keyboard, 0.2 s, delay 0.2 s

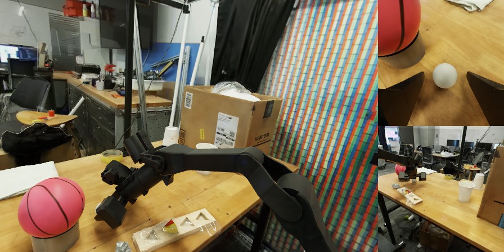R -179 384 449, -70 71 5, 8 2 100, 69. Camera 412, 3 29 96, 99 -11 0

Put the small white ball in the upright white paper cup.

> f1 s1 x9
